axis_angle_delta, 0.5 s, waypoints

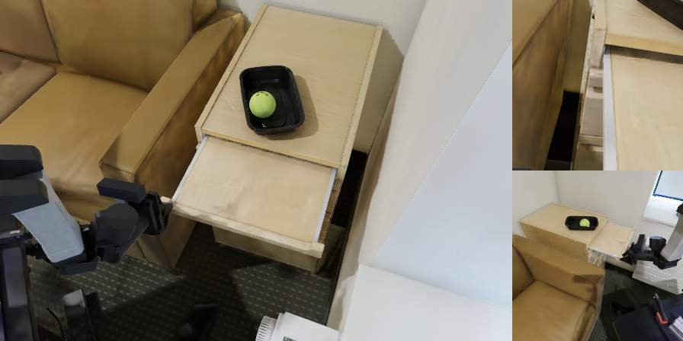R 482 80 -26, 69 65 -31, 71 -68 17, 26. Camera 467 -432 787, 25 51 -82, 90 -44 0

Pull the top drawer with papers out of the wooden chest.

position: -8.4 -8.0 0.1; rotation: 0.30 -0.37 0.88 3.3; gripper: 1.6
